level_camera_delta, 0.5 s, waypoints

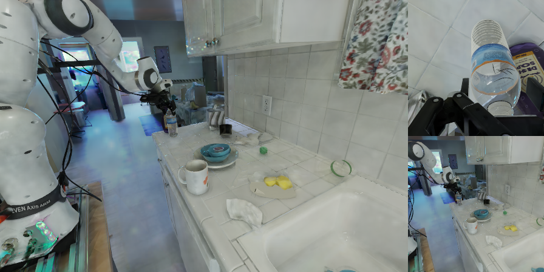R -233 283 1065, 19 93 32, -86 1 51, 70. Camera 439, -3 39 92, 100 7 0

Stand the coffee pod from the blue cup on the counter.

R508467416498508503501
